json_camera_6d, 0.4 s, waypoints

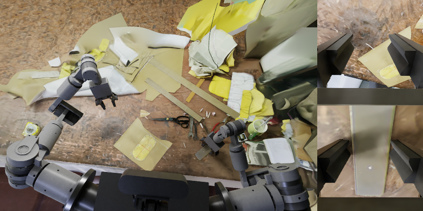R 298 265 1266, -3 42 91, 65 70 -30, 52. L -280 1 1167, 7 57 82, 95 -28 11, 46. Camera 1257, 2 -42 -91
{"right": {"position": [0.298, 0.265, 1.266], "rotation": [0.760, -0.581, 0.290, 0.649, 0.698, -0.304], "gripper": 0.052}, "left": {"position": [-0.280, 0.001, 1.167], "rotation": [-0.290, -0.777, 0.558, 0.955, -0.276, 0.112], "gripper": 0.046}}

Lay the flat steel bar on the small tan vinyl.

{"right": {"position": [0.300, 0.265, 1.262], "rotation": [0.762, -0.577, 0.293, 0.647, 0.696, -0.312], "gripper": 0.037}, "left": {"position": [-0.281, -0.001, 1.166], "rotation": [-0.286, -0.780, 0.557, 0.956, -0.273, 0.108], "gripper": 0.045}}
